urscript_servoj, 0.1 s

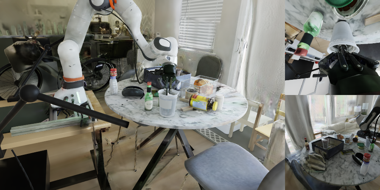R joints -13 25 -15 -113 -40 126 114, 461 -383 131, -34 -51 -79, 89 -44 -10, 6. Camera -73 -1214 498, 39 85 -36, 91 -41 0
servoj([-0.2239, 0.4414, -0.2690, -1.9767, -0.6994, 2.1927, 1.9935])
rq_move(236)

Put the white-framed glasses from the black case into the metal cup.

servoj([-0.2294, 0.4303, -0.2724, -2.0014, -0.7111, 2.2317, 2.0036])
rq_move(255)
